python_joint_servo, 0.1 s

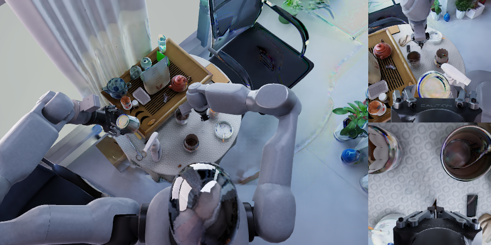R joints 36 78 -101 79 33 -37 -49, 494 -84 23, 6 -17 -98, 94 34 0, 4. L joints 57 36 -19 -116 -75 9 53, 354 235 332, 14 -56 -82, -97 -24 0, 70. Camera -10 46 1311, 35 -2 -94, -1 -100 2
right.servo_j([0.632, 1.356, -1.763, 1.379, 0.580, -0.641, -0.863])
right.gripper.move(0.004)
left.servo_j([0.999, 0.630, -0.324, -2.033, -1.306, 0.152, 0.917])
left.gripper.move(0.070)

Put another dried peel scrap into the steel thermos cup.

right.servo_j([0.720, 1.333, -1.732, 1.461, 0.600, -0.648, -0.907])
right.gripper.move(0.000)
left.gripper.move(0.050)
